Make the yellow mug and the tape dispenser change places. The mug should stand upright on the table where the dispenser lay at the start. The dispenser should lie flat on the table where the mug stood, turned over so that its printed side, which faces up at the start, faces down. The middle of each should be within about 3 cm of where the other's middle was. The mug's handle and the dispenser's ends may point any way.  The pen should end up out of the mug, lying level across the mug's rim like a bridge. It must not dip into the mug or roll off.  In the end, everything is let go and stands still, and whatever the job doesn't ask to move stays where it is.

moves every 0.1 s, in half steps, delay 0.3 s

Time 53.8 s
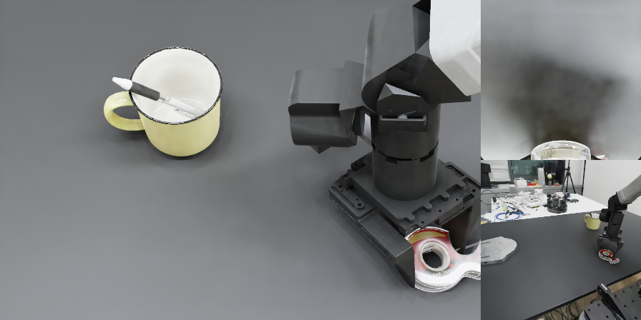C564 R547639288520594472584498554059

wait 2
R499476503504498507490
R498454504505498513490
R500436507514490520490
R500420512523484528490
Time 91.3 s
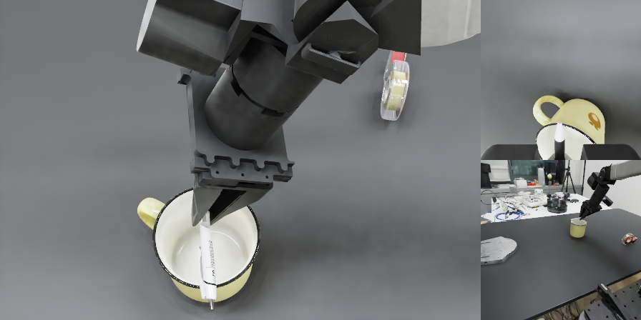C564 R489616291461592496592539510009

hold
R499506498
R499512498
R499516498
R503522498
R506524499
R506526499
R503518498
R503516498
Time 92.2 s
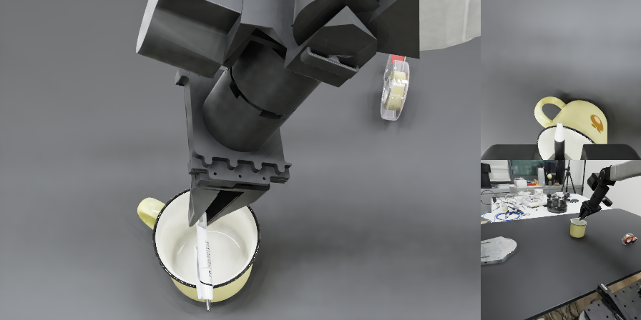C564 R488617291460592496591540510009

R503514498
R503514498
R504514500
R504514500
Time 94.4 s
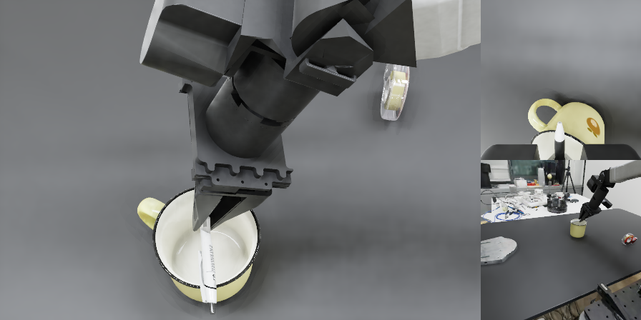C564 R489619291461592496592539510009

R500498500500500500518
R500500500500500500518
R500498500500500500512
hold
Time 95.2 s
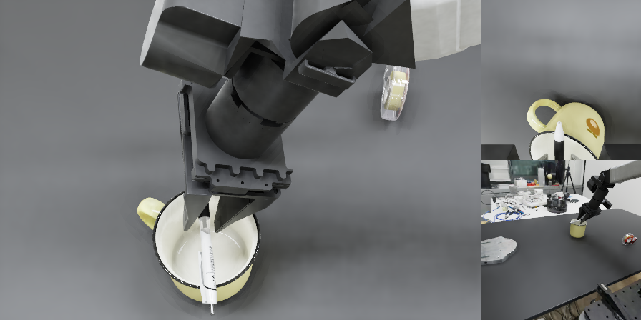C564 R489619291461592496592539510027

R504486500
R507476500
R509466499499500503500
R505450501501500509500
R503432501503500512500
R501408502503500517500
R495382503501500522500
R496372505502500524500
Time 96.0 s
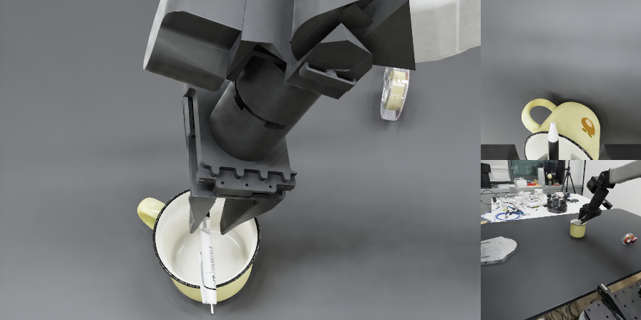C564 R490620291463593495592537510027

R499376503504500523500
R520402511505492513500
R542428520509484504500
R565456532512472493500
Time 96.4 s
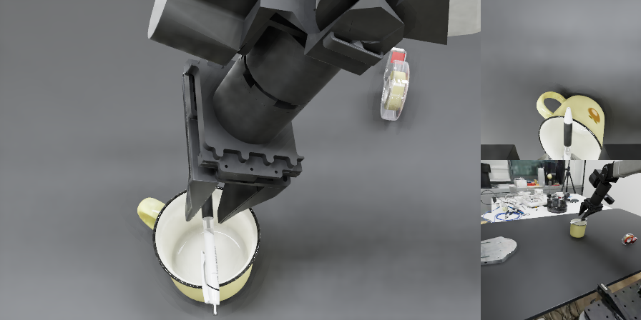C564 R490611291458590496590543510027

R578472543515466489500
R561472536512470493500
R561470534514468492500
R568470532516464491500
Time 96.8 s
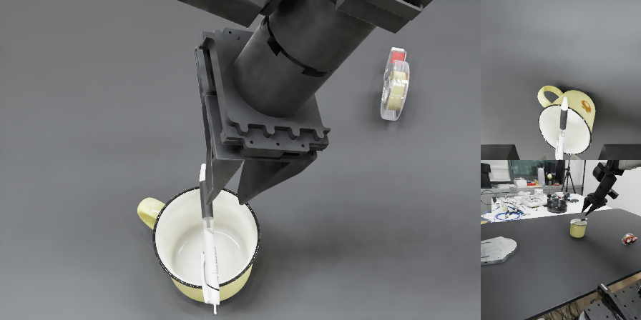C564 R496606293461592495590539518027

R553466527514468496500
R557468534514468496500
R569472539516464491500
R560470535515470494500
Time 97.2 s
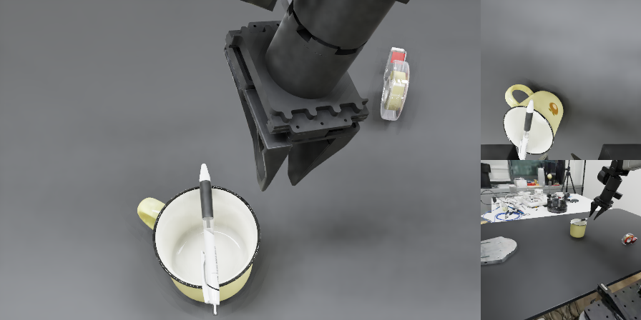C564 R506609298473596494590527534027

R561476541517468493500
R570478545519464489500
R560474539517470493500
R555478547518468492540
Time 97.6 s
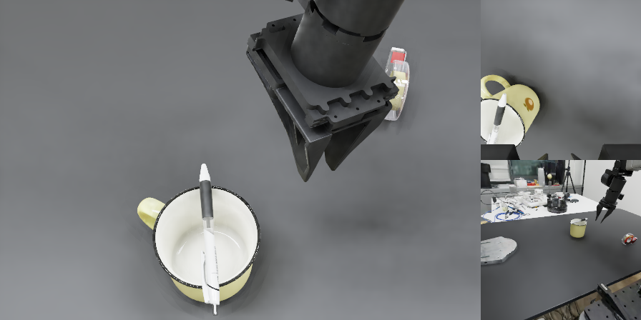C564 R515611302482598493586519548027

R558480552521464488540
R552484562523458484534
R542492568524454481512
R527500574526454480500
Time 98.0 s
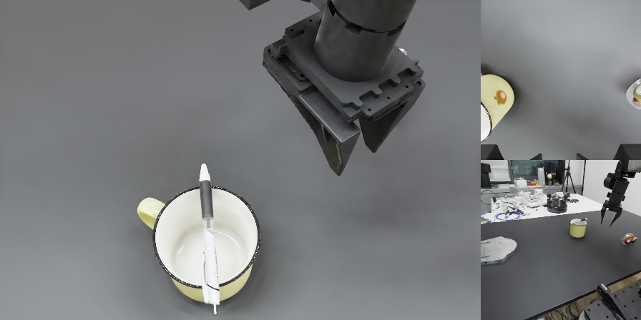C564 R524613306493600496578509561052

R515510577526452480500
R515516577524452477500
R518514578523452475500
R508502562520466486500
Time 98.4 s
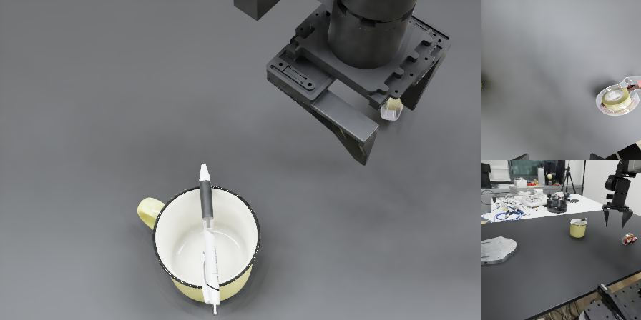C564 R531614313505600503564494577074

R508498558518468487500
R506494554518470487500
R506498554516470488500
R505496544514478492500
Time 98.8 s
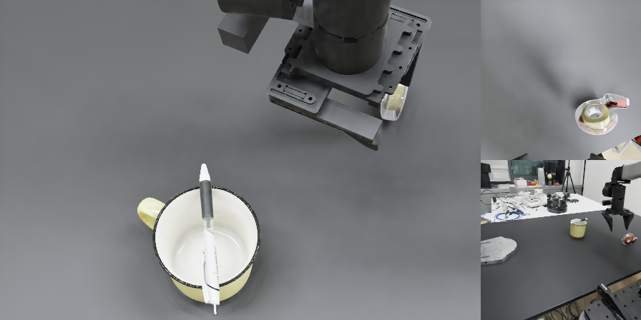C564 R534618321516598512545481587074

R505494541512482493500
R503492537512484493500
R503494537512484493500
R505494536512484493500
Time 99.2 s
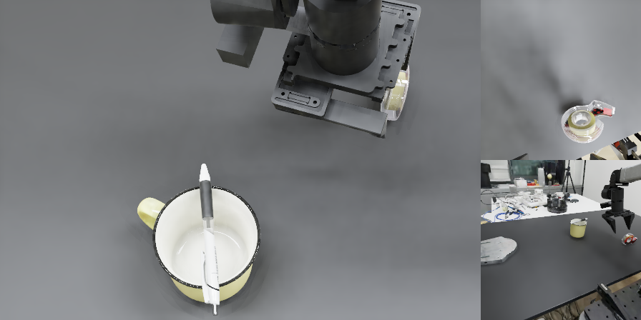C564 R536620326521596519533475591074

R504494535510484494500
R504494535509484492500
R505496529509488492500
R502496527509492495500
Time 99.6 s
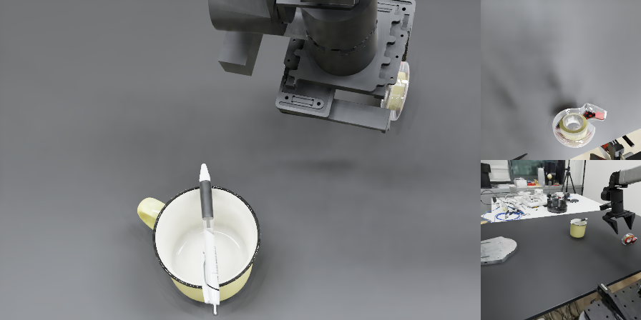C564 R537621329523594524525471592074

R499490522506494499500
R497486518505496501500
R497486518505498501500
R496486516506498503500
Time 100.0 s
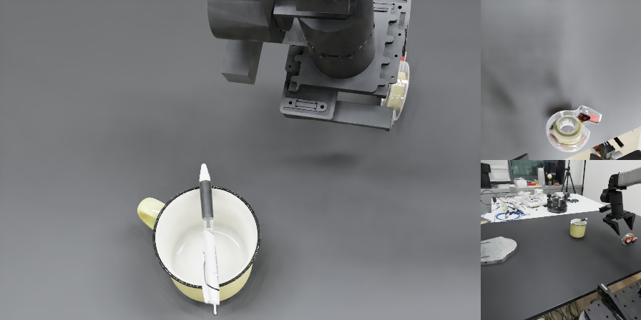C564 R537622331525593527519468593074

R496488514
R498490508
R498492504
R497492502
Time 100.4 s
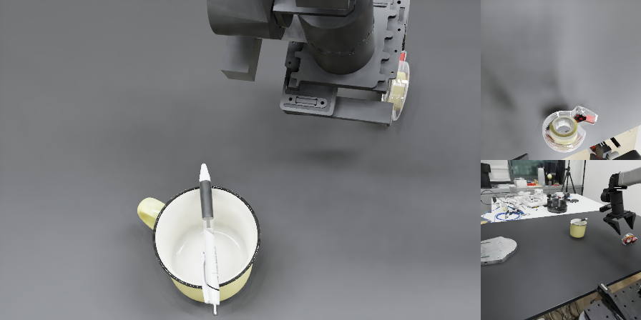C564 R537621332525592529518467593074

R498492501
R497492499
R499492498
R497492499
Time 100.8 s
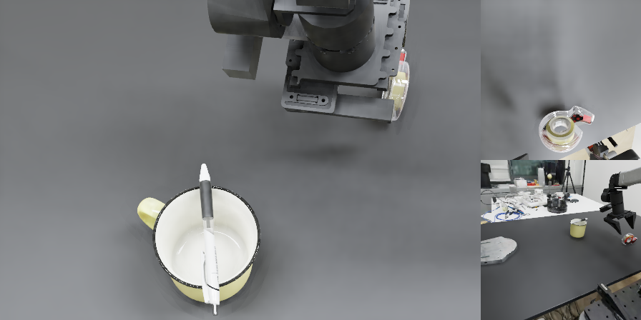C564 R537621333526592530517466592074

R499494498
R497494499
R500494500
R500494500
R500494500
R500494500
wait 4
R502504499
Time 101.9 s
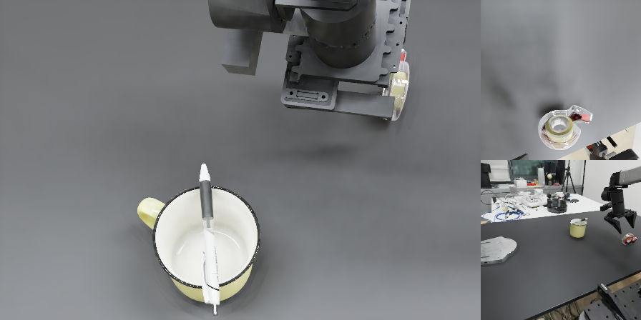C564 R537620333525592530517465592074

R502502499
hold
R502504499
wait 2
R507512500
R512520505499496498500
R516526507
R515524510
R511520510
R508518509
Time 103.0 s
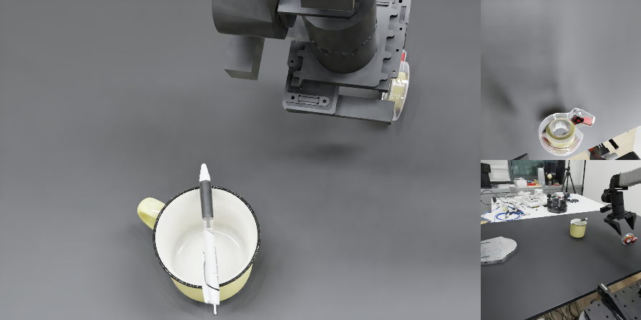C564 R538623333525592530517466592074

R505516509
R507516508
R505516509
R507514508
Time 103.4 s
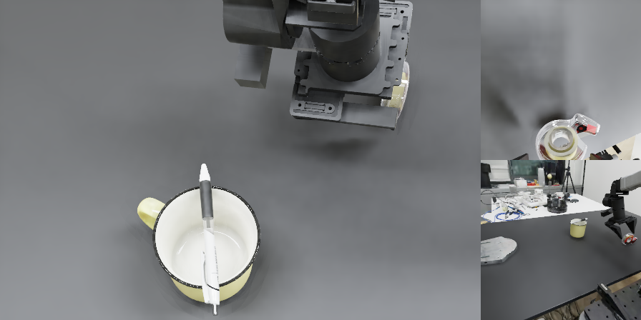C564 R540628335525592529517466593074

R505510509
R506510506
R504512507
R504512507
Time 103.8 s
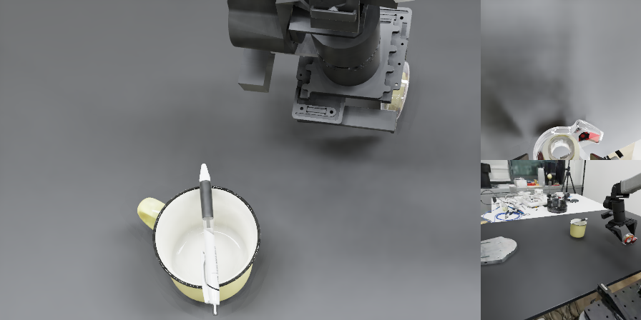C564 R541631336525592529517466593074

R503506505
R502502503
hold
hold
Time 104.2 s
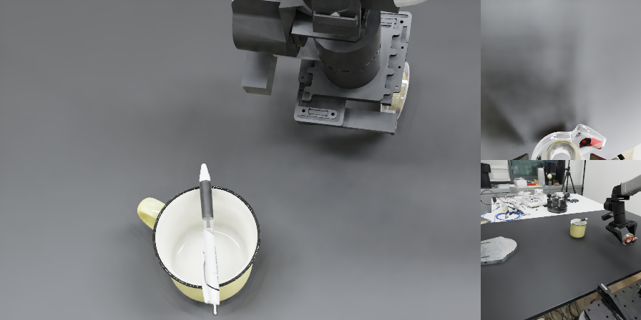C564 R542633337524592529517466593074

hold
R501500502500498500492
R501502502500498500492
R501500502500498500483
R501498502500500500483
R500498500500500500483
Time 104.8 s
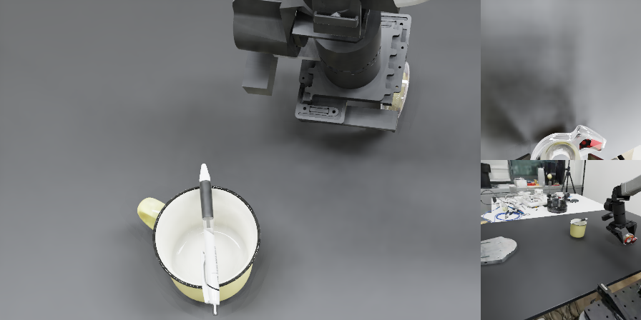C564 R542634337524592529516466593066

R498498501500500500483
R498498501500500500492
R498498501500500500492
R498498501501500502492
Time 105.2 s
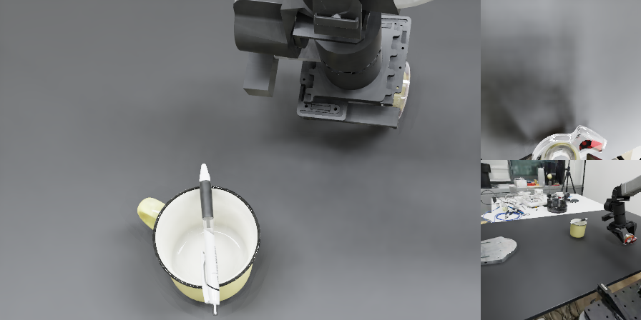C564 R542634337525592529515466593061

hold
hold
hold
R491478501501498506490
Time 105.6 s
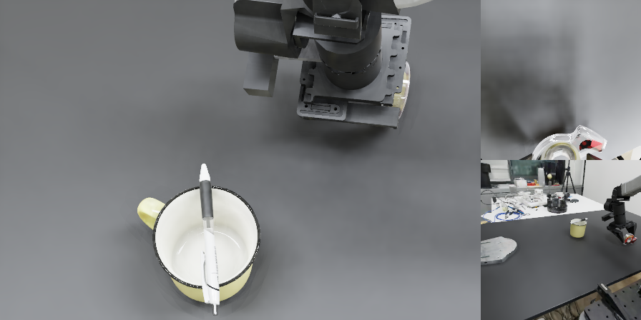C564 R542634337524592529515466593061

R483458498503498512490
R472454496499492522490
R463462492495486526490
R459484485485480530490
R459504478479474528490
R459514473474470527490
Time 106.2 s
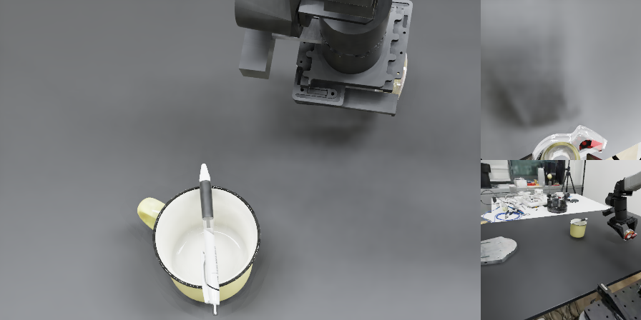C564 R538628338515594532517466592061

R462514474472468528490
R457512474471468531490
R457506474471468531490
R453506472471466531490
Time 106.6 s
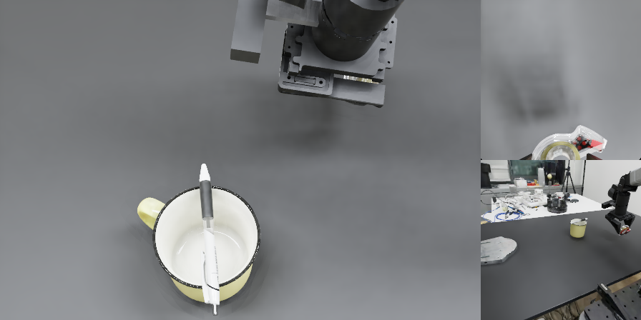C564 R530626337492596527512474596061

R453508472472466532490
R454510469472464532490
R456508468472464532490
R455508466472464532490
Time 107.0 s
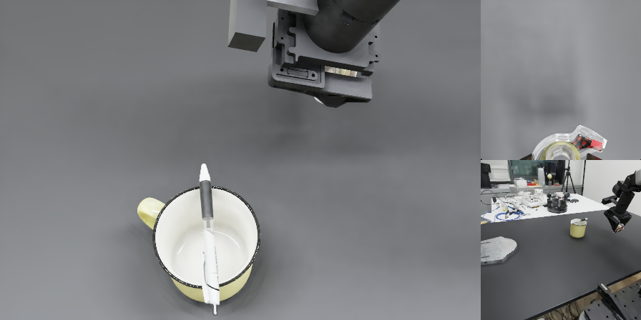C564 R523626337473595517504484599061

R454506464473464534490
R454504464472464535490
R456504463471464533490
R456506463471464533490
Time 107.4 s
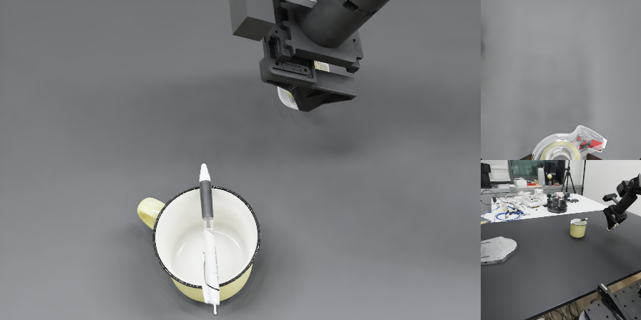C564 R513627336451587500489494599061

R456516463471464533490
R461530460471464531490
R466546457469464527490
R469560455466462522490
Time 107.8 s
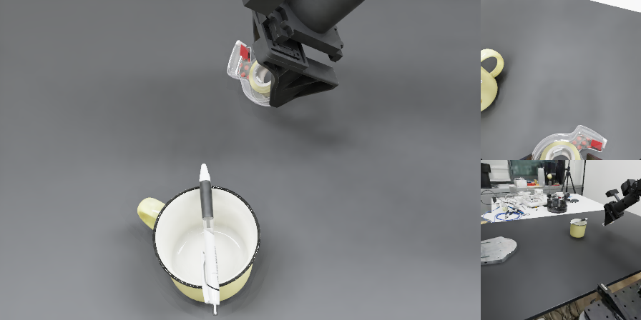C564 R503623335434573484475498597060

R469562455466462522490
R462550462469462527490
R451528468471464533490
R451520471472464532490
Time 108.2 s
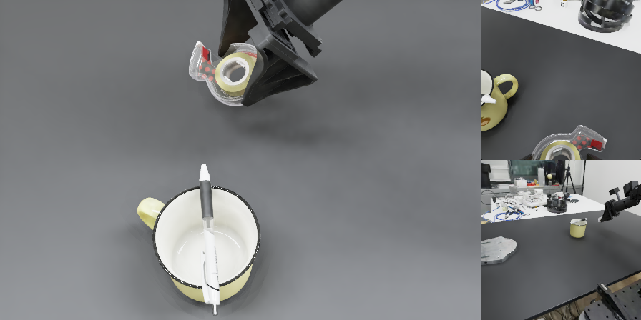C564 R495623332424556467460501592060

R455526471473466530490
R466546469474470522490
R477564469473474513490
R493564472476480502490
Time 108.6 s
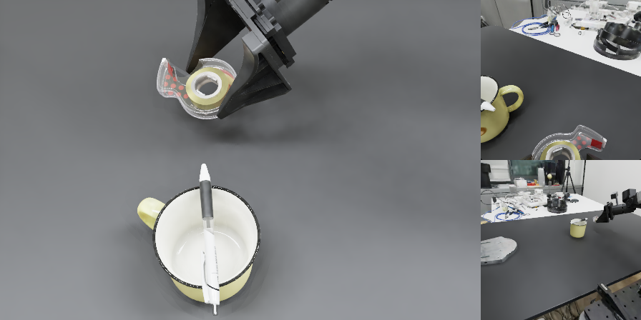C564 R487624331421537450446498584060

R498562476480484498490
R494552482484488500490
R490546487488490503490
R497546488487492498490
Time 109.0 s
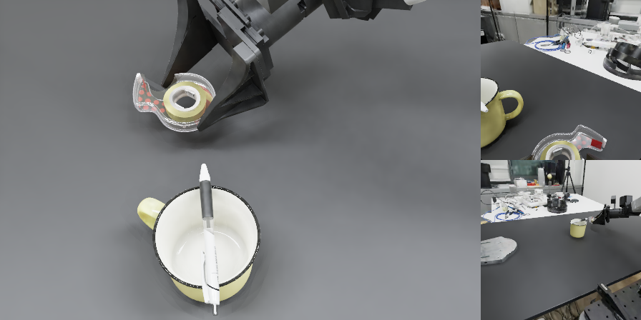C564 R482629328424524440438498578060

R504552486487492494490
R504554486489494493490
R503552489490494494490
R503554489491494496490
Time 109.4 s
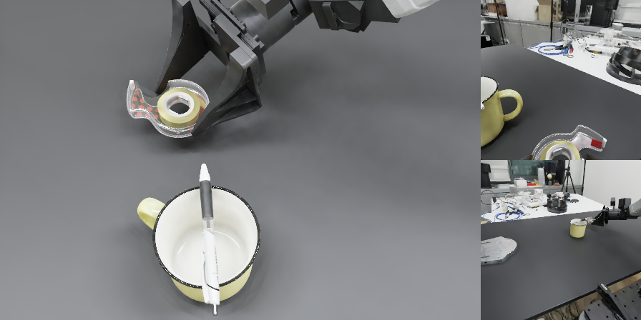C564 R480631328424519438436497577060

R506556490492494493490
R506554490492496493490
R506548490492496493490
R506544490492496493490
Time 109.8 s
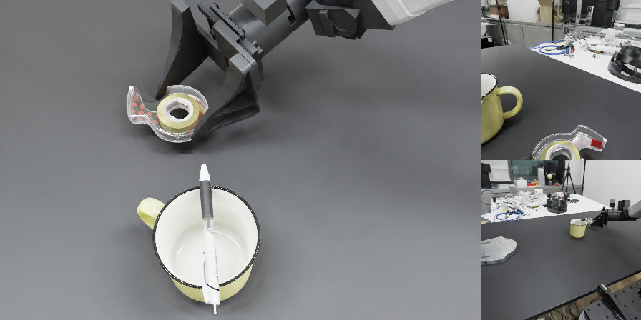C564 R479633328425518437435497576060

R506542490492496493490
R506542490492496493490
R506542490492496493490
R508540491493496492490
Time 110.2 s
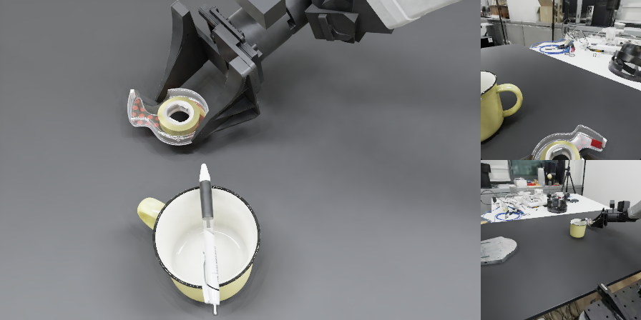C564 R479634327425518437435497576060

R507526492495498496490
R502508496
hold
hold
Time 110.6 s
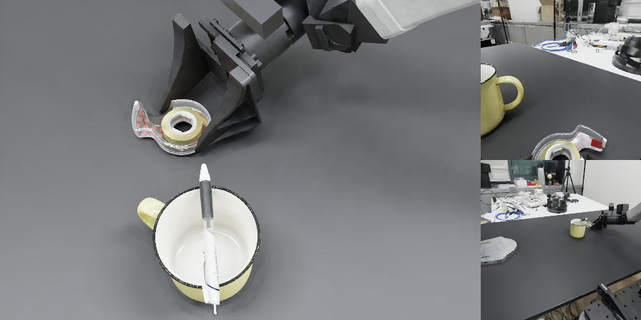C564 R480639327426518435434501575060

hold
hold
hold
hold
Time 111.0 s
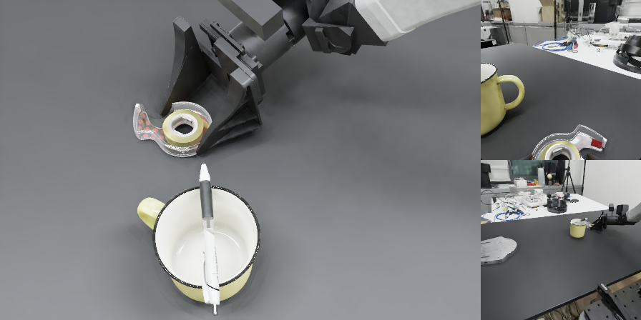C564 R480639326426518435434502575060

R500502500502500499515
R499502498502500499515
R500502500500500500511
hold
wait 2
